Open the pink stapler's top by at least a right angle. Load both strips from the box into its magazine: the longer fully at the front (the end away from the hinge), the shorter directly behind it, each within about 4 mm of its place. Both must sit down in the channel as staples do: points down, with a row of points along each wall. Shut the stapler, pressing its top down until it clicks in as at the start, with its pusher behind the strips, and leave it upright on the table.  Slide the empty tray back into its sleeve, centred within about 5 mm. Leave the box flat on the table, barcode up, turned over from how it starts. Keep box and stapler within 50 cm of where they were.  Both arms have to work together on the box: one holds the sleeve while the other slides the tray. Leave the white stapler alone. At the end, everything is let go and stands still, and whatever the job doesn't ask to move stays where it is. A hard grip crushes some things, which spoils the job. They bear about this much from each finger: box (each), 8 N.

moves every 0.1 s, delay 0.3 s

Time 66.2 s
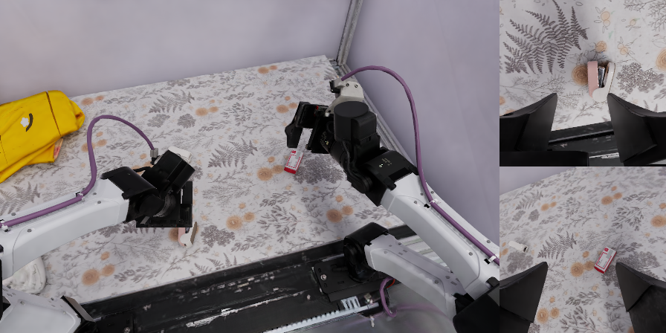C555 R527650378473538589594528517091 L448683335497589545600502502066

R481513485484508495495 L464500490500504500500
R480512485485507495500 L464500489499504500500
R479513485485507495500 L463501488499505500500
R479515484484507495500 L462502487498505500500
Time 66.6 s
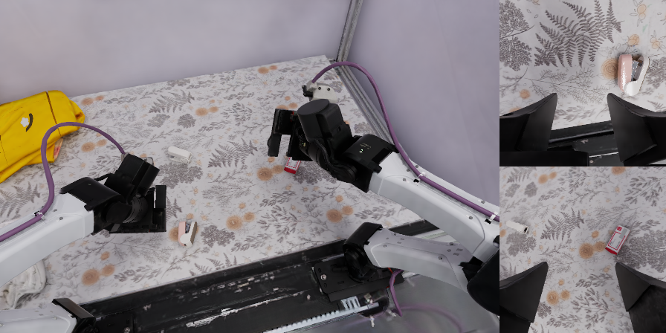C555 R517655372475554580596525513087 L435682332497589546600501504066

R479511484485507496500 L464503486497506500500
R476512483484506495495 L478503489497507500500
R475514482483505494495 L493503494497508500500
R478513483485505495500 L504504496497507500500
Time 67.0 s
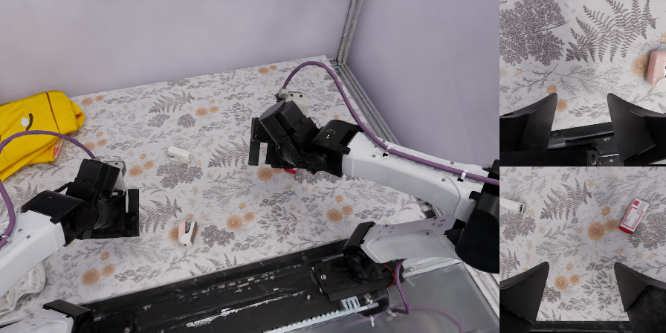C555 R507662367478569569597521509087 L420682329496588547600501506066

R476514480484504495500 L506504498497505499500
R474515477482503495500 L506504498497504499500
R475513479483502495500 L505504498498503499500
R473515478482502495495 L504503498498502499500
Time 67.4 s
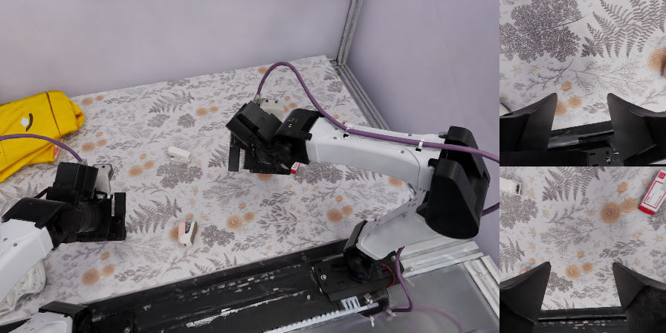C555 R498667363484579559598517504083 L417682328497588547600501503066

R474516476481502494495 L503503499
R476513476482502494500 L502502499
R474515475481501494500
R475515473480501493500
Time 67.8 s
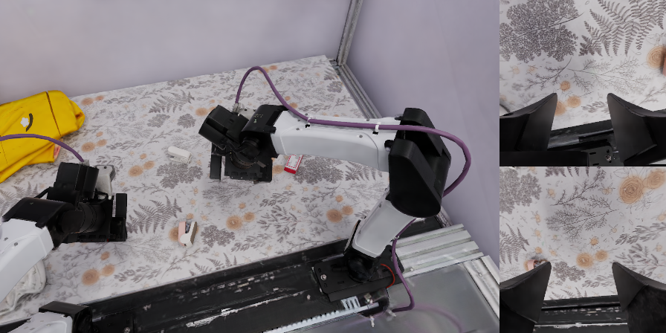C555 R488672358487588545599513502079 L418682327499589546600500501066

R477513475482501493500
R476514474481501493495
R479514473481501492495
R480512475481501492500
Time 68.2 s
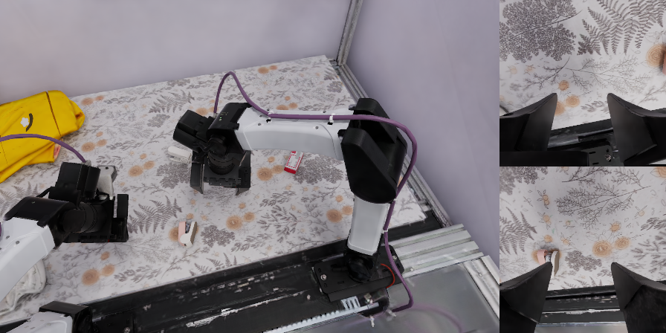C555 R477677352490595529600510501079 L418683327500589545600500501066

R489508479486501493500
R495506480487501493500
R498503481489501493500
R495502484490501494500
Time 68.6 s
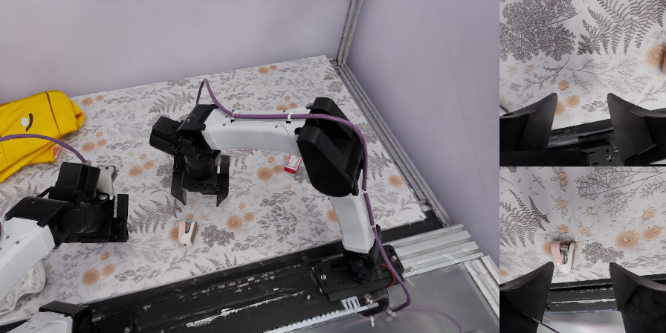C555 R467683348493599515600507501075 L418683327500589545600500501066

R496504485491501494500
R500503485491501493500
R501502487492501494500
R501501488493501494500
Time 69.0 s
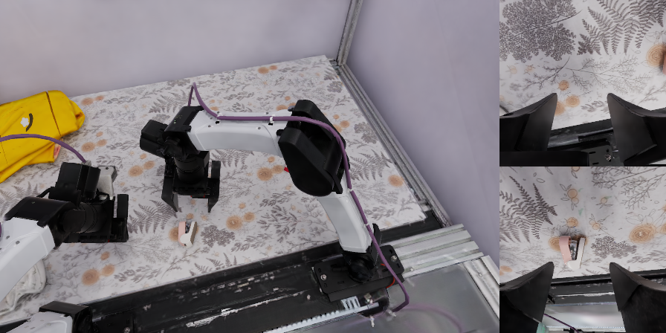C555 R463684345495600507600505501075 L418683327500589545600500501066

R502501488493501494500
R501501488493501494500
R503500489494501494500
R506499490496501494500
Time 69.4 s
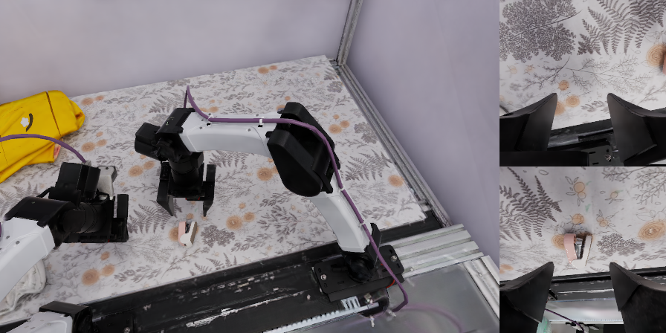C555 R460686343496600502600504501075 L418683327500589545600500501066

R508498491497501494500
R509497492497501495500
R508497493497501495500
R508497494498501495500
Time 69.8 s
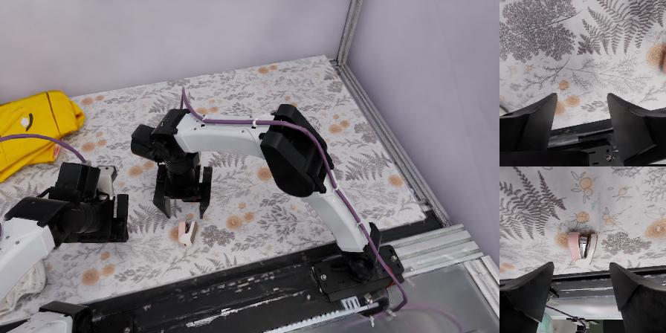C555 R459686342497600499600503501075 L418683327500589545600500500066

R507498495498501495500
R507499496499501496500
R505501497499501497500
R503501499
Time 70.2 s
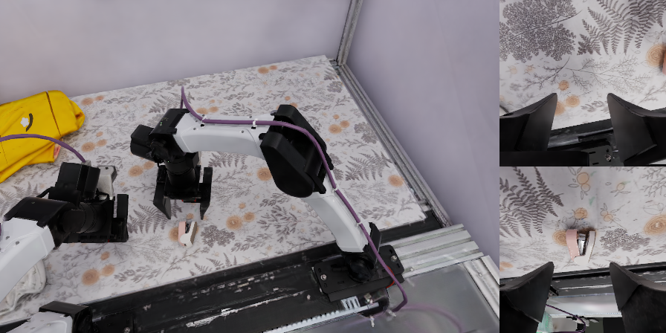C555 R460685341499600498600501501075 L418683327500589545600500500066

hold
hold
hold
hold
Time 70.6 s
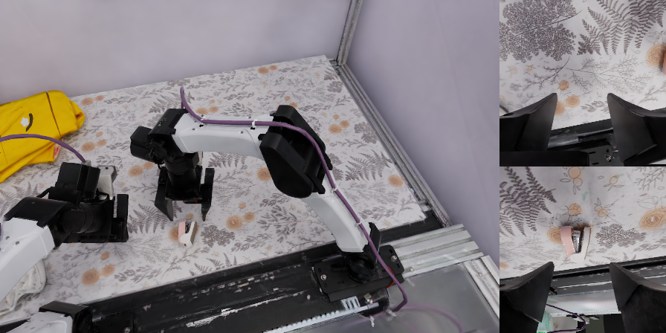C555 R461685340501600497600499500075 L418683327500589545600500500066

hold
R494507498500501501494
R489514496500503501494
R489522496500503501494
R490524497
R494521500
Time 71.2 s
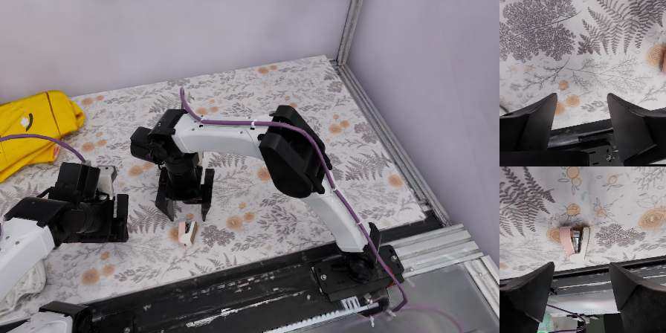C555 R461687340502600496600498499070 L418683327500589545600500500066

R498520501
R499518501
R499517501
R499516501
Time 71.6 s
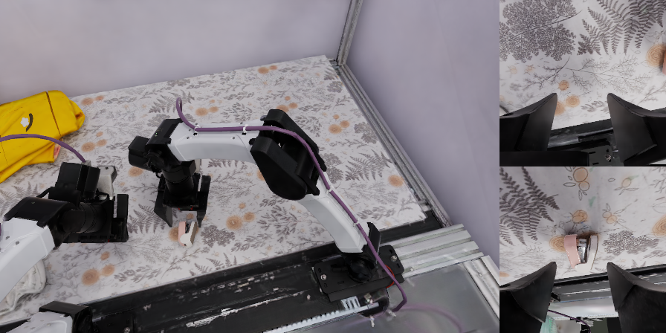C555 R459692339502600496600498498068 L418683327500589545600500500066

R500516500
R500515500
R501513500
R501511500
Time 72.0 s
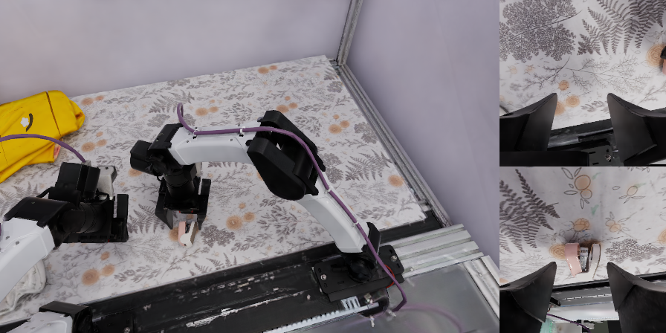C555 R458695339501600497600499497068 L418683327500589545600500500066

R501509500500500500494
R502507499500500500494
R502507499500500500488
R502506499500500500488
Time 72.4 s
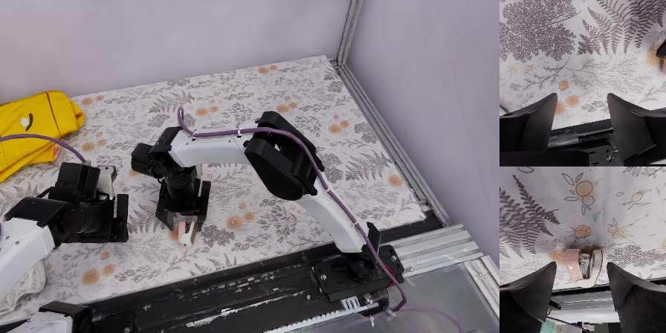C555 R458697339501600497600499497066 L418683327500589545600500500066

R502506499500500500488
R502504500500500500492
R500502500500500500495
hold
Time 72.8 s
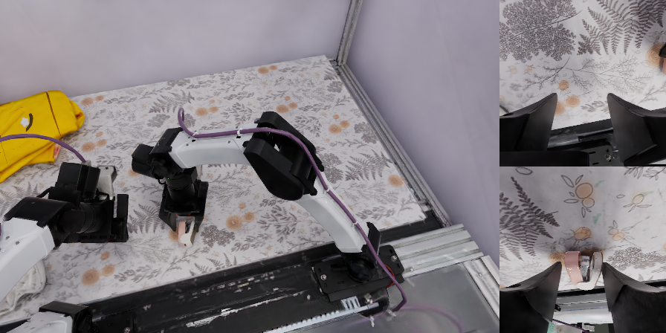C555 R459698339501600497600499497051 L418683327500589545600500500066

hold
hold
hold
R500499500500500500494
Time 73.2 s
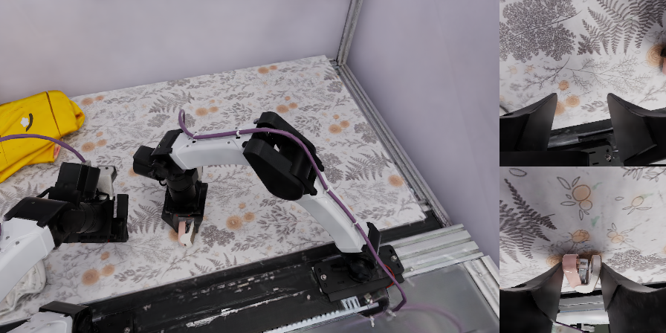C555 R459699339501600497600499497047 L418683327500589545600500500066

R500499500500500500494
R500499500500500500488
R500500500500500500488
R500499500500500500488
R500499500500500500488
R499499500500500500489
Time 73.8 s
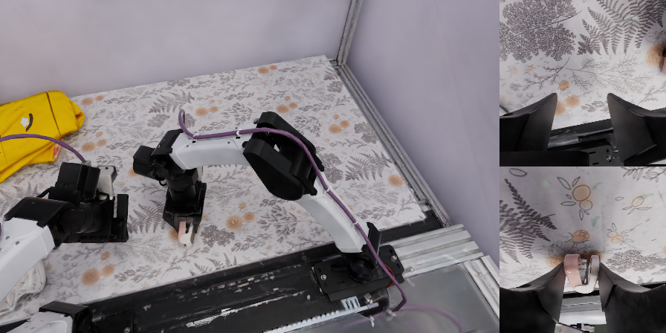C555 R459699339501600497600499497036 L418683327500589545600500500066

R499499500500500500491
R499499500500500500494
R499499500500500500494
R499499500500500500504
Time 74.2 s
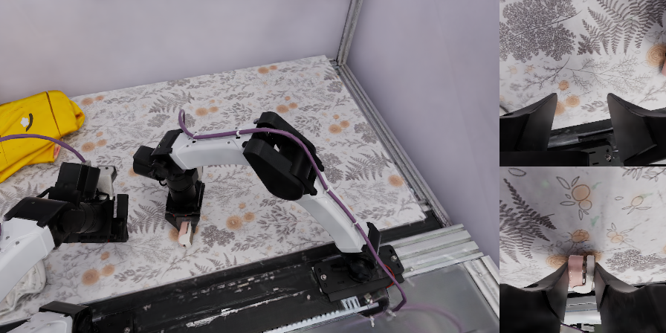C555 R459699339501600497600499497031 L418683327500589545600500500066

hold
hold
hold
hold
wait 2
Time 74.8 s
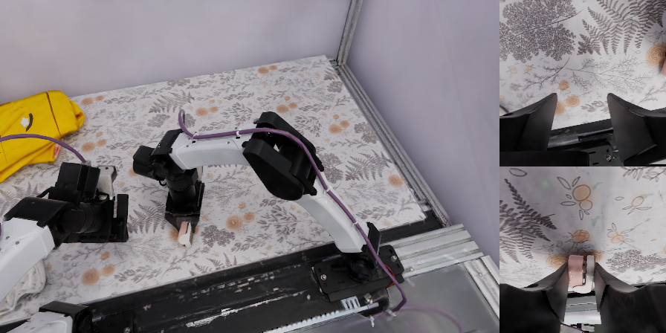C555 R459699339501600497600499497031 L418683327500589545600500500066

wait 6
R500485500
R500470500
R500463500
R502456500
R505451500
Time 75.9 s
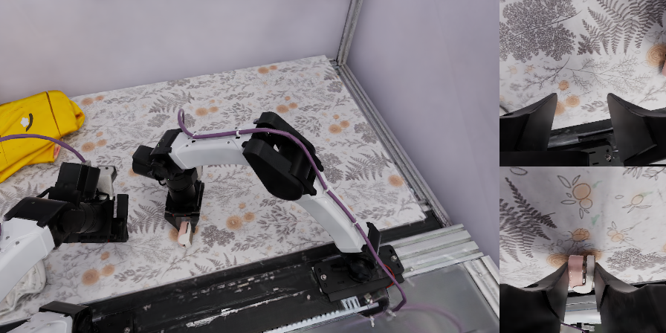C555 R458697339501600497600498497031 L418683327500589545600500500066

R506453500
R507455504502501503500 L507495508505506498500
R510461508503503506500 L514491516510512496500
R509467511506506512500 L520486524515518493500
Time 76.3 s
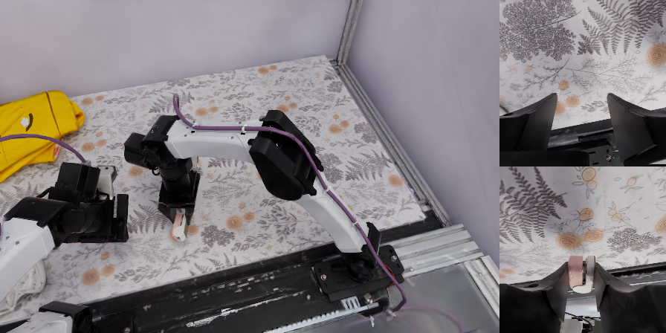C555 R456686340501600497600499497031 L418683327500589545600500500066

R506471513509508518500 L525483529519521492500
R503477518511511523500 L527482532520523491495
R495482524514512527500 L528481533521523491495
R489485529515513529500 L528479534522524490494
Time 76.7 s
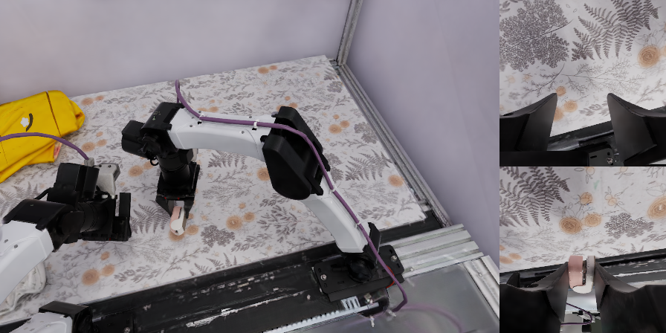C555 R459678339496600499600504495031 L422681331508585552599497490066

R485486531516513530500 L529478535522524490500
R484485533517513531500 L528476535523524490500
R483483535517513532500 L528476535523524490500
R483481536517514532500 L528477534523524490500
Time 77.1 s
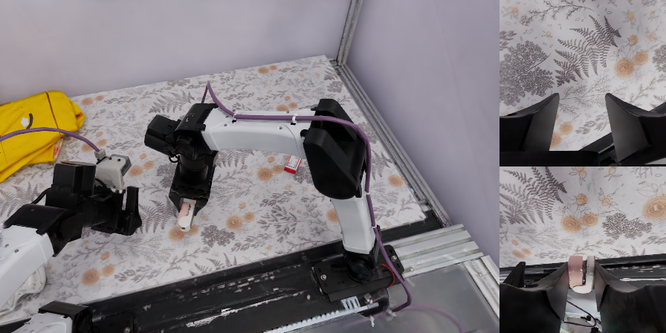C555 R462676341478597508596523487031 L429677338527574562595492469060

R483478537518514533500 L528477533523524490500
R483477536518514533500 L528475533523525490495
R484476536518514533500 L529473533524525490495
R484473537518514534500 L528472532525525489494
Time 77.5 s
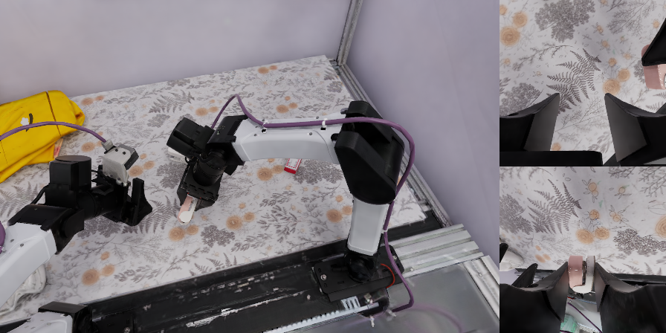C555 R462677346459589521588544481031 L436674346545560566586490450060

R485471537519515534500 L528470532526525489500
R486468537519515535500 L521473524521519492500
R487465537519515535500 L514477515516513495500
R488462537519515536500 L508479509512508497500
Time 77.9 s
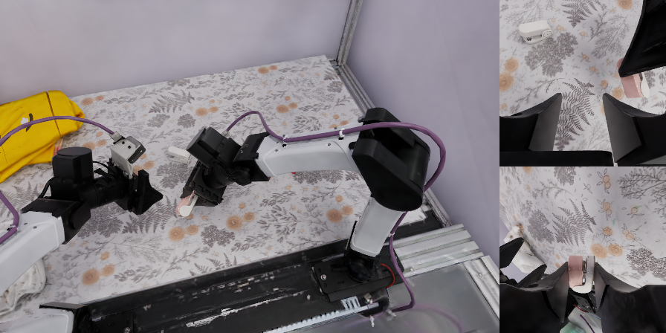C555 R461679351445576535574564478031 L443671355564545563573492432053

R490459537520515537500 L504482507510505498500
R491458536520515537500 L503485506508504498500
R493459535520515537500 L502487506507503499500
R495463529516512529500 L501490505505503499500
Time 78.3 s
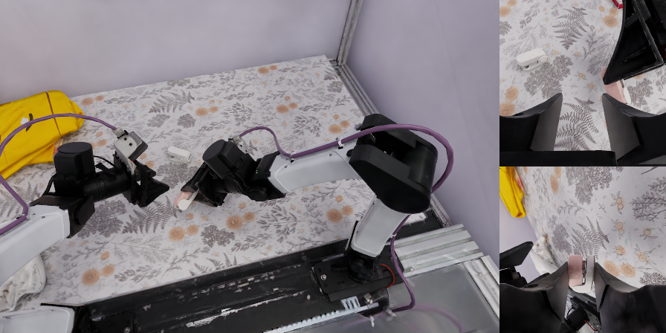C555 R460678356435558549556580480031 L446668357570537561567495426053

R498463527515512528500 L500493504503501499500
R500460525514511527500 L499496503
R502464524514511527500 L500497503
R505470522513511525500 L500499502
